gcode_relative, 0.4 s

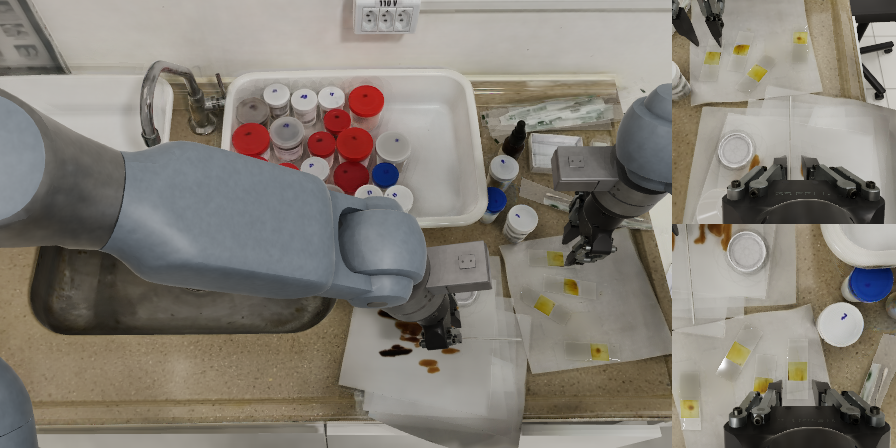R 456 -327 35, 0 0 -100, 100 -7 0, 32. L 339 -157 45, -1 -42 -91, -100 2 0, 17. Camera 121 6 836, 43 -1 -90, -1 -100 0

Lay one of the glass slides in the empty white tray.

T1 G91 G1 X-0.2 Y0.4 Z-16.0 A0.1 B0.0 C0.0 S31.4
T2 G91 G1 X0.3 Y-25.0 Z-11.1 A0.1 B0.0 C-0.6 S16.3
